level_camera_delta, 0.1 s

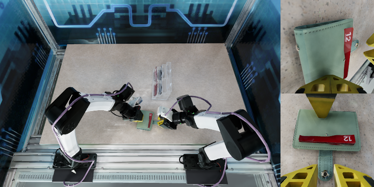R 94 901 367, -75 65 14, 16 -2 99, 18. L -3 905 375, 65 74 -17, 72 -67 -17, 0. Camera 933, -1 86 51, 100 1 0

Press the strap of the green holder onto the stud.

R504508500495504484520 L500500500
